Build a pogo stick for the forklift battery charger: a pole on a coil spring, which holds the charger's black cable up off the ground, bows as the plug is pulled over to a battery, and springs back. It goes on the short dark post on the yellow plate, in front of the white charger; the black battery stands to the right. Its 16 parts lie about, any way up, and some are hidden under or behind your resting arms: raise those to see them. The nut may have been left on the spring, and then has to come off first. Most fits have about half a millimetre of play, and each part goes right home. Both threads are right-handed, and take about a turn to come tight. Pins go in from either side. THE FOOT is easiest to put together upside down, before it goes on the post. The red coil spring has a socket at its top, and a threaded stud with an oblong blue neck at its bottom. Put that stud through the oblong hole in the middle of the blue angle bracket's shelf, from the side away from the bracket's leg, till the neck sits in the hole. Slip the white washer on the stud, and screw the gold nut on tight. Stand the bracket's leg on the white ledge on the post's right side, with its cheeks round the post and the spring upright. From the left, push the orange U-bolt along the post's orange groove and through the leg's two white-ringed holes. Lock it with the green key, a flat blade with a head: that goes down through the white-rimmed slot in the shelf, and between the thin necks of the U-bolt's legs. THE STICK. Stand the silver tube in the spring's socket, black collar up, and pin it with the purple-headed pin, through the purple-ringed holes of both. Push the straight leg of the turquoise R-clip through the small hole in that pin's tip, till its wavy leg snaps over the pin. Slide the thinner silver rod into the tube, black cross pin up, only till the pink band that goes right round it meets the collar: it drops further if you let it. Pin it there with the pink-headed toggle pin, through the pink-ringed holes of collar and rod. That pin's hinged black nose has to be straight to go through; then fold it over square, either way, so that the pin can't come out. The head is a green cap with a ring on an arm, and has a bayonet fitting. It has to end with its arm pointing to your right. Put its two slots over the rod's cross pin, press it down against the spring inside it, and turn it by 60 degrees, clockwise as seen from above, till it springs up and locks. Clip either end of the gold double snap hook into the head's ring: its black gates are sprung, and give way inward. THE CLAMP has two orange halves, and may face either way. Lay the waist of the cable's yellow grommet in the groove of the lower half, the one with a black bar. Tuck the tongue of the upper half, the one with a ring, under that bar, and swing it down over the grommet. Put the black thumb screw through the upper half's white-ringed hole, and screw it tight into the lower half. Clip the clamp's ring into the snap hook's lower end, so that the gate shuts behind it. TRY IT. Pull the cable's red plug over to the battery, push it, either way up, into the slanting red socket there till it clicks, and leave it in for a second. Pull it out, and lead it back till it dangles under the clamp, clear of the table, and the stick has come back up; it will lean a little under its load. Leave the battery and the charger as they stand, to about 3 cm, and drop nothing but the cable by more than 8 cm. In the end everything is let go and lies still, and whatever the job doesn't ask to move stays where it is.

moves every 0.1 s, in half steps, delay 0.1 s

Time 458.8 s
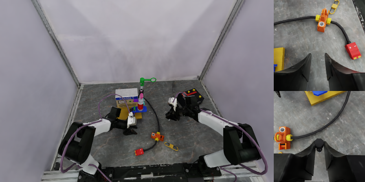C549 R549698364421552532536498593021 L498708341592539498498498400036

R463480480509508508490 L430504524502470485500
R465480479509508508490 L432508524504472486500
R459474474510508512490 L458498520505482490500
R454470470511508516490 L483488513508492491500
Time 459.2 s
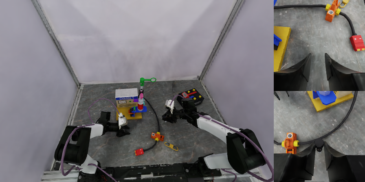C549 R543697360419549533536497593021 L486711343593536511514495401036

R452466462510508520490 L503482510508500493500
R449462461511508522490 L506484505507500494500
R454458463511510524490 L505486503505500494500
R458456464509510524490 L504486501
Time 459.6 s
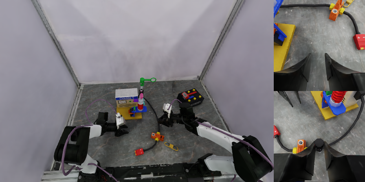C549 R535693353416542533535496594021 L484711345593534516518497402036

R465456466508510527490 L505486503
R468456468506510527490 L503488503
R471460465504508528490 L502494501
R472460462504508528490
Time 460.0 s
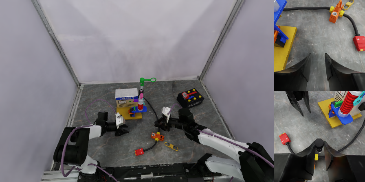C549 R527688344411531534534497594021 L484710345593532517519498402036

R483486476503508524490
R491510490504508520490
R499518504504510513490
R500524508503510510490
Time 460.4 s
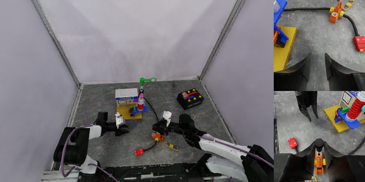C549 R524688338408523533534500594021 L484710345593532517519498402036

R501514510504508507490
R501512510506506507490
R502516508504506505490
R504512507504506505490
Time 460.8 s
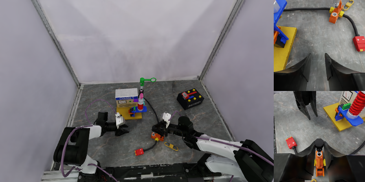C549 R523692339408522534535501594020 L484710345593532517518498402036

R506510507504506505490
R506510507504506505490
R508514506504506505490
R508518506503508503490
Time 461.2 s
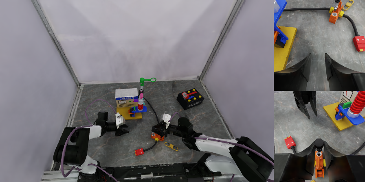C549 R523694339408521534535500594020 L484710345593532517518498402036

R508510506503508503490
R506500507503506503490
R506496507504506505490
R506498507501506504490
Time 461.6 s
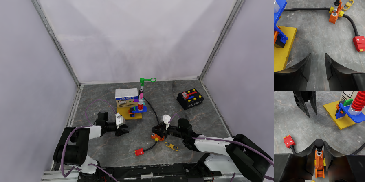C549 R524696339408521534535500594020 L484710345593532517518498402036

R506498507501506504490
R508502506501506502490
R507502504501506502490
R505502503
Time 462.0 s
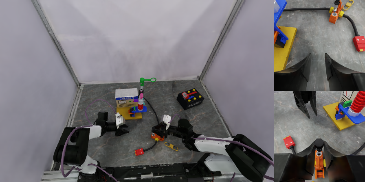C549 R524696339408520534535500594020 L484710345593532517518498402036

hold
hold
hold
hold
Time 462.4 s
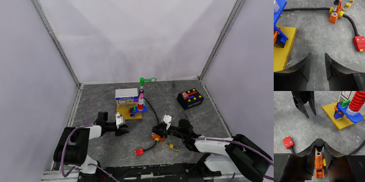C549 R524696339409519536537500593020 L484710345593532517518498402036

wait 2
R501504498
R501508496
R502510493
R502510493
R501508496
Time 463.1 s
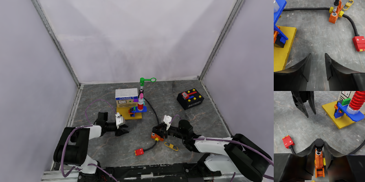C549 R525697339409520536537500593020 L484710345593532517518498402036

R499506496
R499510498
R499510498
R498508499
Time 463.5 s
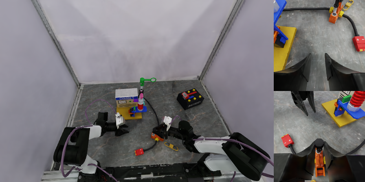C549 R525699338409520537538500593020 L484710345593532517518498402036

R497510497
R497510497
R497512497
R499510496
